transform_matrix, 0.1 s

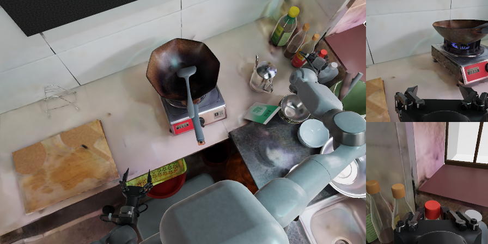R 457 -928 212, 38 -83 -41, -91 -41 -2, 32. L 342 77 190, 80 -47 -37, -51 -86 0, 88. Camera 93 -4 1312, 30 -15 -94, -45 -90 0
right matrix: 0.156 -0.913 0.377 0.457 -0.383 -0.408 -0.829 -0.928 0.910 -0.016 -0.413 0.212; gripper: 0.032
left matrix: 0.318 -0.505 0.802 0.342 -0.187 -0.863 -0.469 0.077 0.929 -0.001 -0.369 0.190; gripper: 0.088

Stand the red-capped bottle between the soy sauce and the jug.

right matrix: 0.155 -0.913 0.377 0.457 -0.381 -0.407 -0.830 -0.928 0.911 -0.015 -0.412 0.208; gripper: 0.000
left matrix: 0.317 -0.505 0.803 0.342 -0.187 -0.863 -0.469 0.077 0.930 -0.002 -0.368 0.190; gripper: 0.089
